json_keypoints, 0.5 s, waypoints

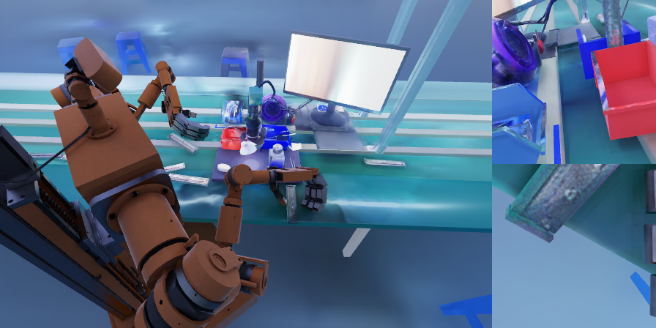R 498 -195 6, -43 -40 -81, -45 87 -19, 61, tips -133 -48 135, -160 -116 131, -140 -147 130, -117 -173 117. L 405 428 102, 93 2 -37, 14 -94 31, 121, tips -131 38 143, -217 178 106, -191 209 105, -162 233 93. Camera 9 -557 845, 40 56 -72, 82 -58 0
{"right": {"points": [549.2, -147.4, 104.0, 516.3, -230.5, 14.2, 479.8, -159.4, -1.4], "thumb": [-133.2, -48.1, 135.1], "index": [-160.0, -115.8, 130.9], "middle": [-140.1, -147.2, 129.7], "ring": [-116.7, -173.1, 116.7]}, "left": {"points": [293.6, 425.5, 146.9, 415.0, 361.3, 124.1, 394.9, 493.7, 80.1], "thumb": [-131.5, 37.7, 143.1], "index": [-217.1, 178.4, 106.0], "middle": [-191.3, 208.6, 104.9], "ring": [-161.7, 233.1, 93.0]}}

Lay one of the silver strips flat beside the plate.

{"right": {"points": [546.4, -155.4, 132.9, 518.4, -237.7, 38.0, 473.7, -157.3, 26.8], "thumb": [-132.6, -45.7, 137.1], "index": [-173.7, -126.4, 131.0], "middle": [-152.1, -157.0, 128.8], "ring": [-127.9, -182.9, 115.7]}, "left": {"points": [293.6, 425.5, 146.9, 414.9, 361.3, 124.0, 394.8, 493.8, 80.1], "thumb": [-131.4, 37.5, 143.2], "index": [-217.0, 178.4, 106.1], "middle": [-190.6, 208.2, 105.6], "ring": [-161.3, 232.8, 93.5]}}
